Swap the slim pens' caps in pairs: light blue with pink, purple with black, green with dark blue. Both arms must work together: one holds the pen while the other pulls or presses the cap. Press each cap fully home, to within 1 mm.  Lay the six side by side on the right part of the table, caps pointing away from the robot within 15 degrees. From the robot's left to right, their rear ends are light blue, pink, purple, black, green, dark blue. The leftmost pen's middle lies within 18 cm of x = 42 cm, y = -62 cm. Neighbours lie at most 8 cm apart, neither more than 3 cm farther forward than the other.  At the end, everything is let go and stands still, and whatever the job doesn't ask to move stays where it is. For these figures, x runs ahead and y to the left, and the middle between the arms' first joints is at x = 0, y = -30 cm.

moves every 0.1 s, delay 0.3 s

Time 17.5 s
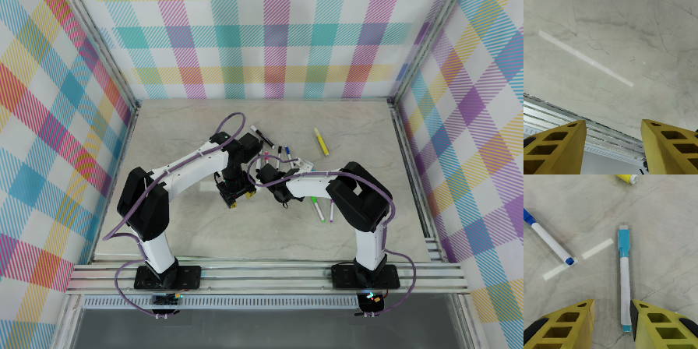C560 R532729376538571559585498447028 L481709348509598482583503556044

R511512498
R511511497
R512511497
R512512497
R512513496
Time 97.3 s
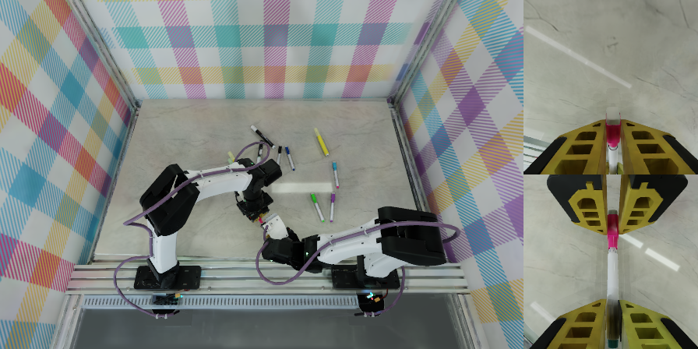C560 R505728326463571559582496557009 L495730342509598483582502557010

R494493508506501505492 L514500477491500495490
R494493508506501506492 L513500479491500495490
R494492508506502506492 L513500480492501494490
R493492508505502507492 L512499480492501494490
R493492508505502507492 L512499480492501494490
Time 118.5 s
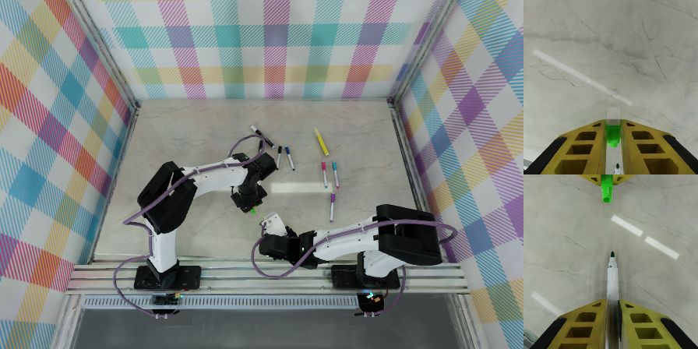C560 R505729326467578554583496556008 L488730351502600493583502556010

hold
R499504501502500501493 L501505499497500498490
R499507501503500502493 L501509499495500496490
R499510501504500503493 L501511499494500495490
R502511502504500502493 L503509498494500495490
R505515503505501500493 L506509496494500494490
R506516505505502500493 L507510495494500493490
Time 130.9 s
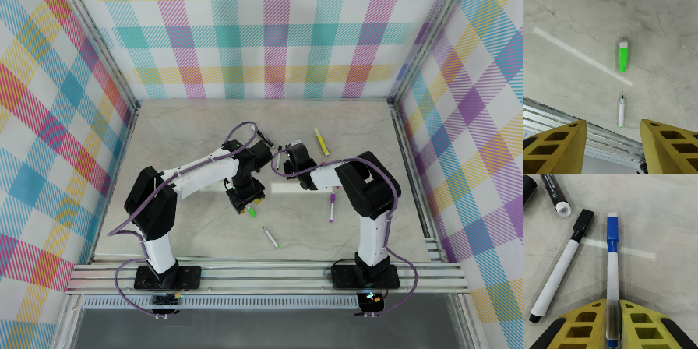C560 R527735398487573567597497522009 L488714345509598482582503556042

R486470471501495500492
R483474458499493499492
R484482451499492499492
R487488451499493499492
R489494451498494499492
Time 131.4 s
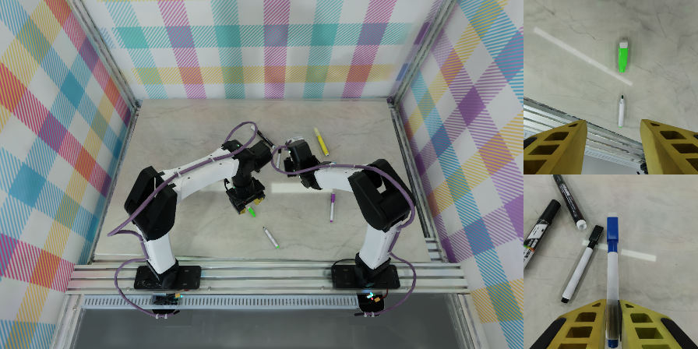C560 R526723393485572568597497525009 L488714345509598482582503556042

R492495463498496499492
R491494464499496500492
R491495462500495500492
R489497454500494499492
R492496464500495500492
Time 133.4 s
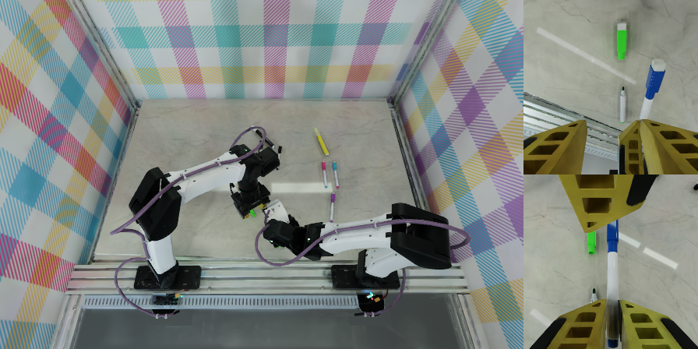C560 R505722333464572559584497554009 L493714341508598481584503553042

R507509498501502497492 L497530499498497502500
R507513499501501497492 L498526499499497502500
R504511499 L497522499499497502500
R502510499 L496521498498497502500
R500506499 L495518498498497503500
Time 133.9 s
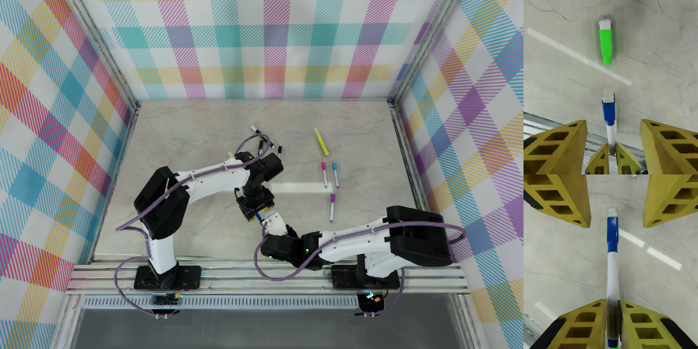C560 R504724326463572558582497556009 L496721342510598483584500554042

R500503499 L495518497498497503500
L494518497498497503500
L493520496498497503500
R502500499 L493518496498497503500
R503501499 L493515496498497503500
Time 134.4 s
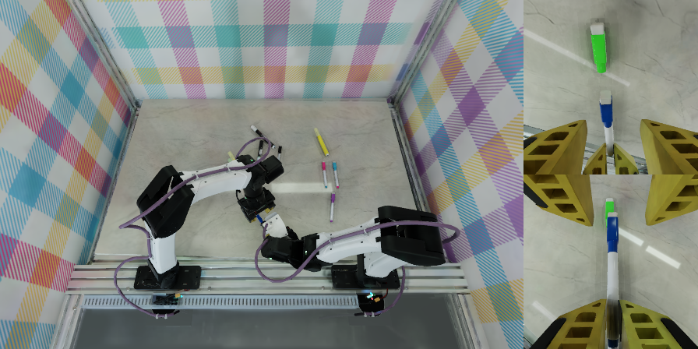C560 R505728326463573558583497556009 L496725342511598484584499554042

R502501498 L494512497498497503500
R502500498 L493511497497497503500
L493511496497497504500
L493510496497497504500
L493509496498498503500
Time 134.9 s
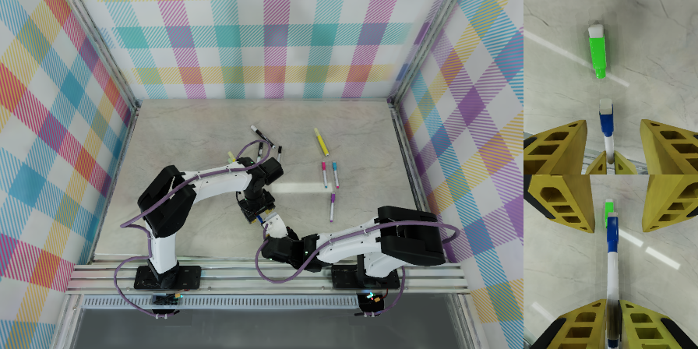C560 R505728326463572559583496556009 L497727342512598484584499554042

L495505497499498502500
L497502499
hold
hold
hold
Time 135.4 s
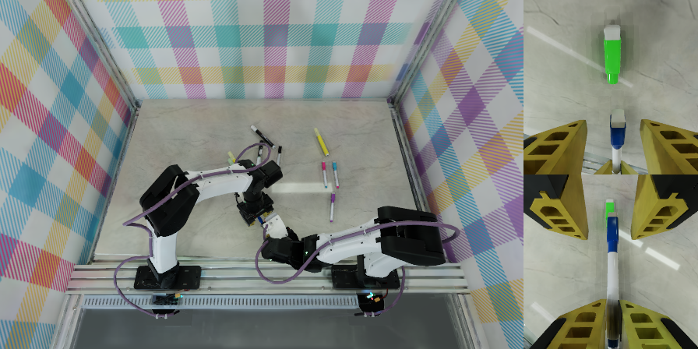C560 R505728326463572559583496556009 L495730341509598482583503556042

L500499501500500500460
L500499501500500500460
L500499501500501500479
L498499499500501501490
L498499499500501501490
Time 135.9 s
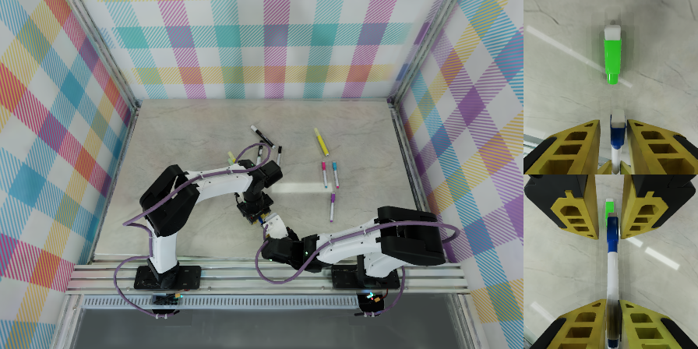C560 R505728326463572559582496556009 L495730341510598482583502556015

L498499499500501501490
R502501499499500499492 L494499505501501502490
R503502497498500498492 L491500510503500503490
R504502496497500498492 L489499514504501504490
R505503494496500497492 L486499519506501505490
R504503494496500498492 L486500518506501505490
R504504493496500497492 L483500521507500506490
R504505493495500497492 L482500522507500507490
R502503494496500498492 L486499516506502506490
R497500495496499500492 L491499511505502504491
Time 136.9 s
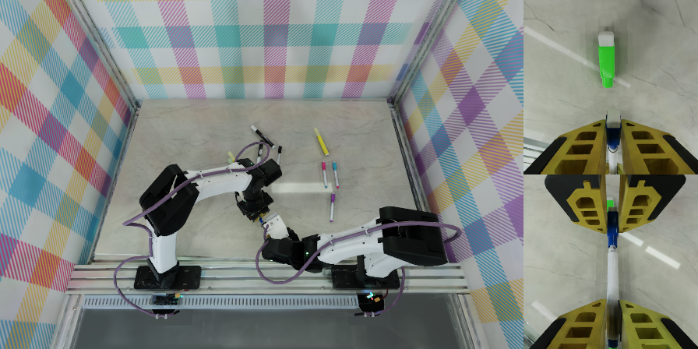C560 R506728325464573558583496556009 L494730343510598484582501557010

R494499494496499501492 L493498511505502503491
R493498494496499502492 L493498512505502503491
R491497493496498503492 L493498514505502503491
R491497492496498503492 L492498514505502503490
R490497493496498503492 L494498512504502503491
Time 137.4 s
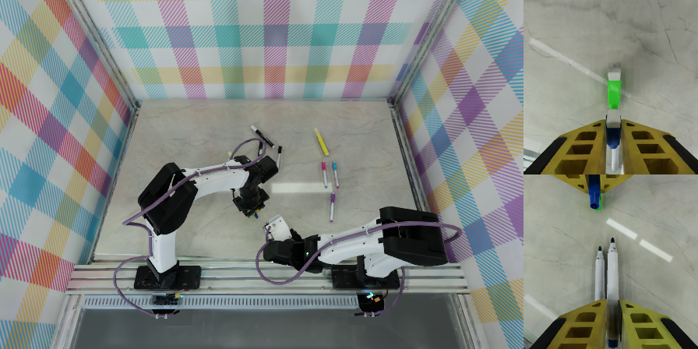C560 R509730325470576557583492555009 L490730347505599488582502557010

R490497494496498504492 L496498510504502502491
R489497495496498504492 L498498508503502502491
R489496495496498504492 L499497507503502502491
R489496495496498504492 L499497507503502501491
R489496495496498504492 L499497507503502501491
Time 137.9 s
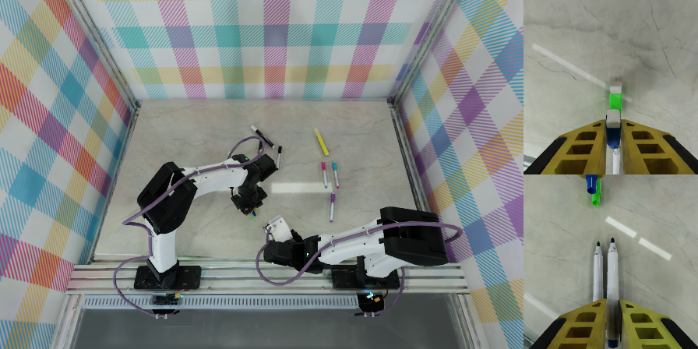C560 R510730324470577557583491555009 L489731349503600491582503557010

R490496496497499503492 L499498506
R491496498498499503492 L499498504
R493496499 L499499502
R497499500
R498499500
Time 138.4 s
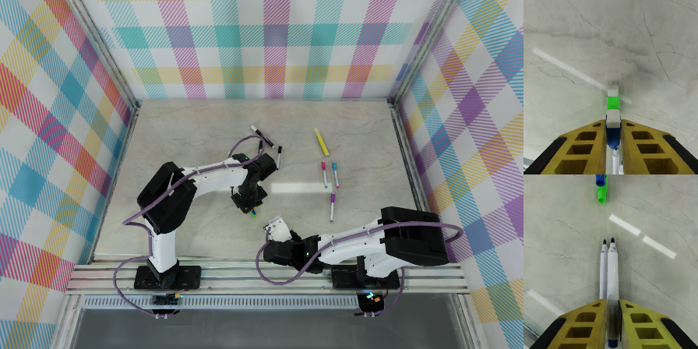C560 R509730323468578554583494556009 L488730351502600493583502556010

R498499501
R498499501
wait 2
L493501495497499498490
L486502490495499497490
R498499504502500501492 L479503484492500495490
R496498506503500502492 L480501480492501493490
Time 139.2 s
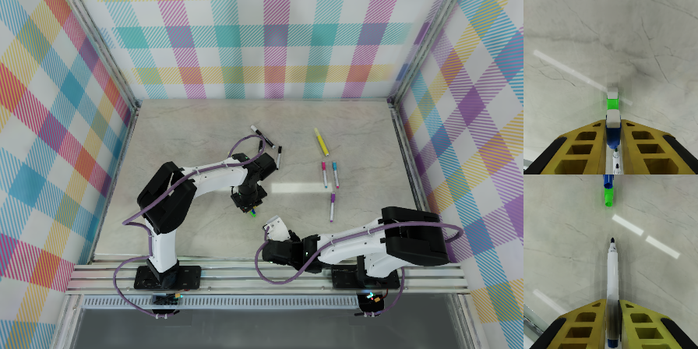C560 R507729322467578553582496557009 L488730351502600493583502556010

R495497507504500503492 L487495482493501491490
R496498506504500502492 L497493487496501490490
R498499508505500501492 L501497489497501491490
R499499510506501501492 L502501490497501492490
R499499511507501500492 L502503492498501492490
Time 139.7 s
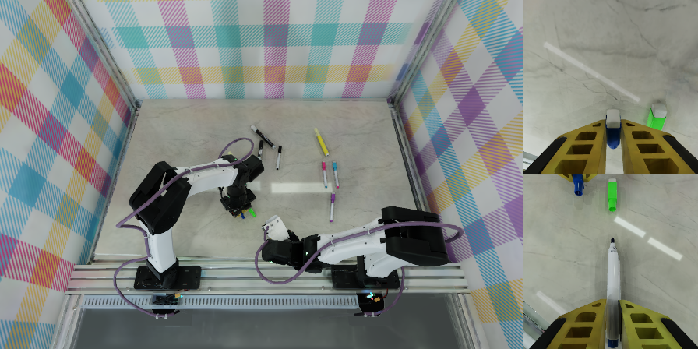C560 R506728323465577553582498557009 L479733347501599485582508557010

R501501512507501500492 L504501494499501492490
R504503510506501498492 L506502495500500492490
R506504509505501498492 L508503497501500492490
R508506508504502497492 L508505497501500493490
R508506507504502496492 L507504498501500493490
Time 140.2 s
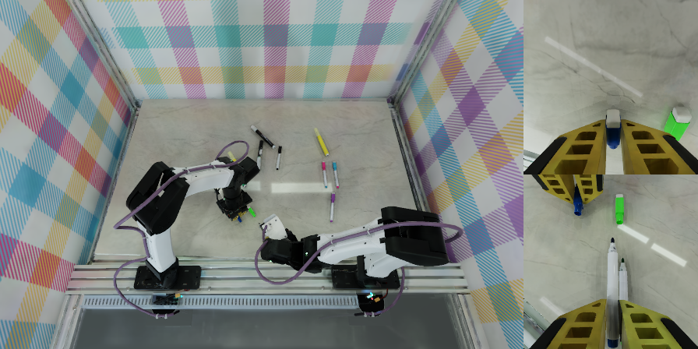C560 R503727324461574555582500558009 L476735345502598481582509556010

R509507507503502496492 L507502498500500493490
R508507505503501496492 L507501497500500494490
R507505504502501497492 L506500496499500494490
R504504502 L506500495499500495490
R502501501 L506500495499500495490
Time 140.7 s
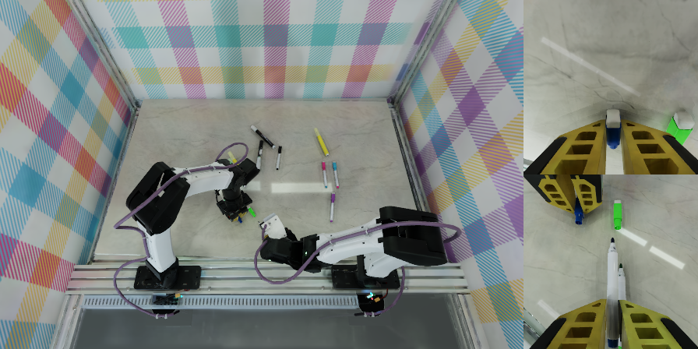C560 R503727325462572557582498557009 L477736345504598482583506556010

L505499496500500495490
L505498498500500496490
L504497500501500497490
L503497501
L501497501
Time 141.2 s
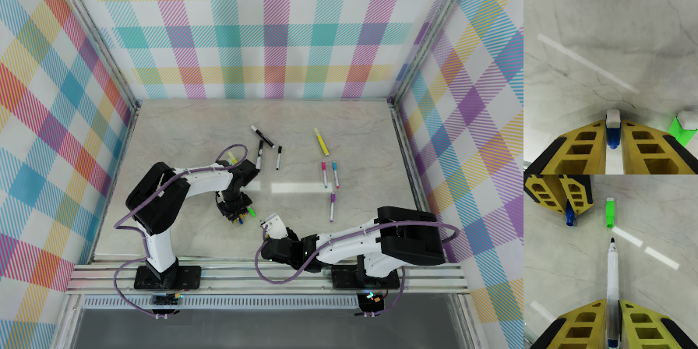C560 R505728326464572559582496556009 L477737344507598481583505556010

L500498500
hold
hold
hold
L499500500500500501528
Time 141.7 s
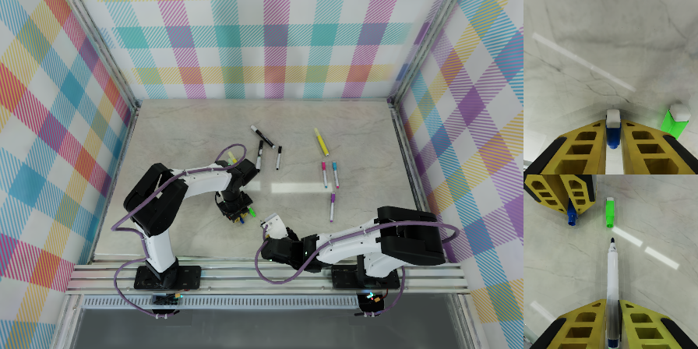C560 R505728326464572559582496556009 L478736344510598482583502556010

L499500500500500501528
L499500500500500501521
hold
hold
hold
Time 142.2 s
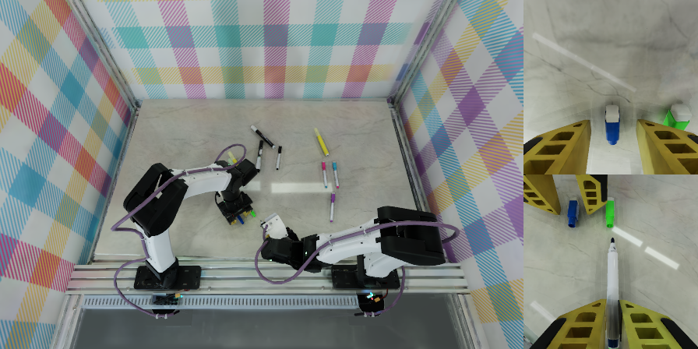C560 R505728326464572559582496556009 L478736344510598482583502556036

L499493501
L499485501
L503479503
L507474506
L513481510
L515491509
L514499507
L512505505497499503500
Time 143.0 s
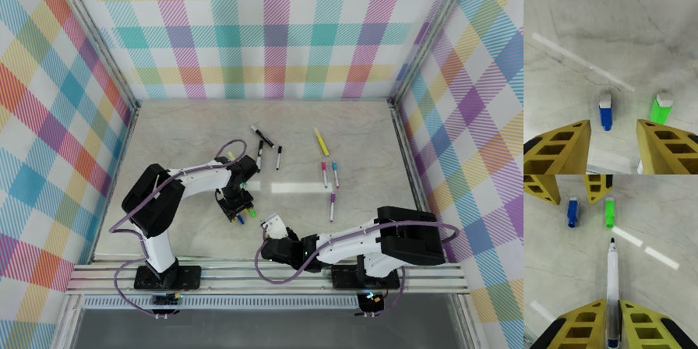C560 R505728326464572559582496556009 L480732346510598483583501556036

L508509503496499504500
L507509502496498504500
L508508502496499504500
L508508502497499503500
L508508501497499503500
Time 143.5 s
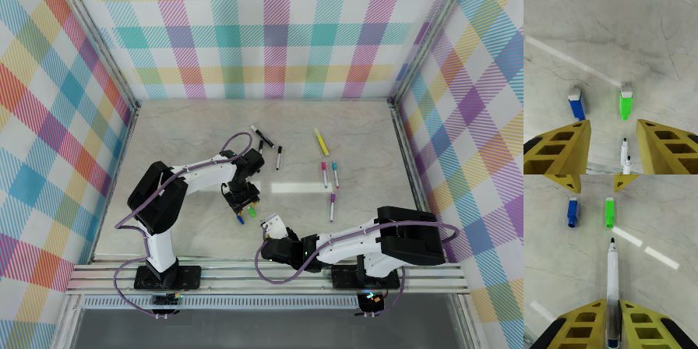C560 R505728326464572559582496556009 L485729350512598485583498555036

L507508501497498503500
L506507501497498503500
L504507499497498503500
L502507498497498504500
L501507498496498504500
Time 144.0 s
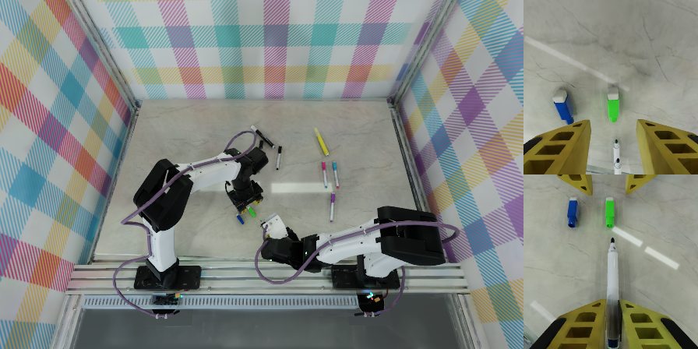C560 R505728326464572559582496556009 L488730352512598485584498555036

L501507498497499503500
L501508498497499503500
L500507497497499503500
L500504498
hold
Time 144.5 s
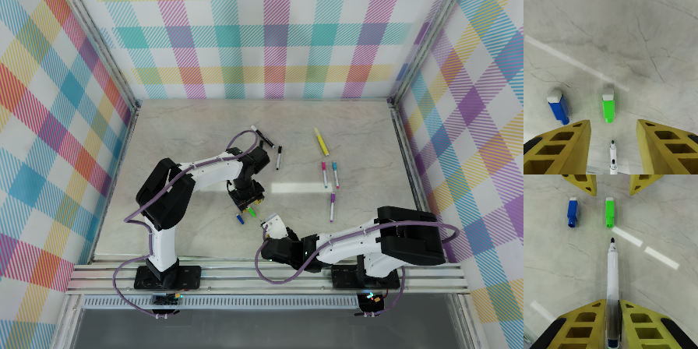C560 R505728326464572559582496556009 L488730352511598484583500555036

hold
hold
L501504500
L502507499
L502510499
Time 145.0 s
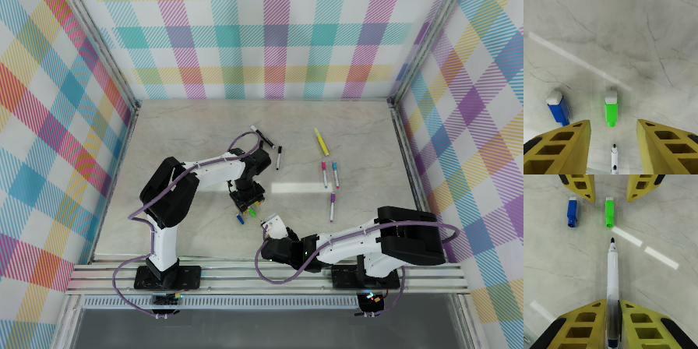C560 R505728326464572559582496556009 L488732351509598482583503556036

L502509500
L502510500
L503511501
L503514500
L502515499
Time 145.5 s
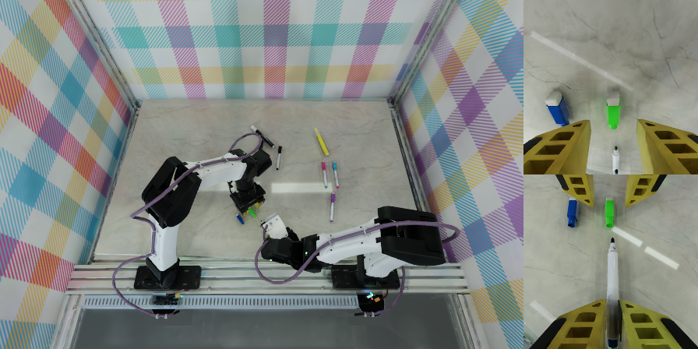C560 R505728326464572559582496556009 L488733351508598481583504556036

L501513499
L500510499
L500508500
L500508500
L499507499
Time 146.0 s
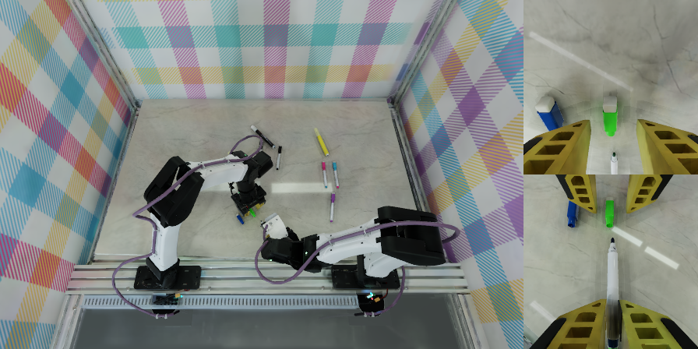C560 R505728326464572559582496556009 L489735351508598481583504556036

L499507499
L500506499
L501503501
L501502501
hold
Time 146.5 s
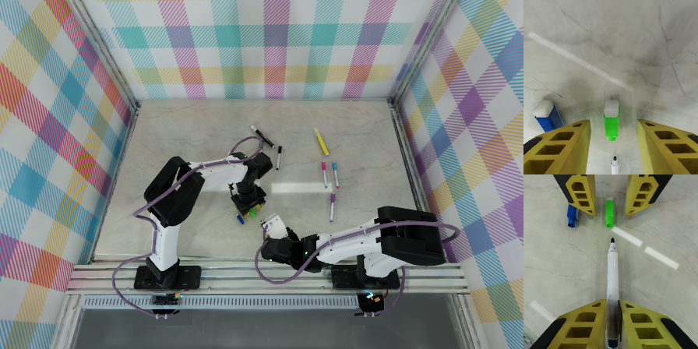C560 R505728326464572559582496556009 L489736350508598481583504556036

hold
hold
hold
L500500500500500500463
L500500500500500500463
